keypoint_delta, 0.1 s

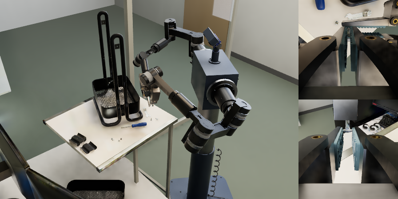R 11 1095 1555, 15 50 -85, -98 -1 -17, 11. L 17 1066 1533, -8 87 49, -15 -50 85, 3. Camera 1251, 0 56 83, 100 0 0

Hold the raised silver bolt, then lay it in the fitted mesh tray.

R500500500490500498511500502 L500500500501502496500498504
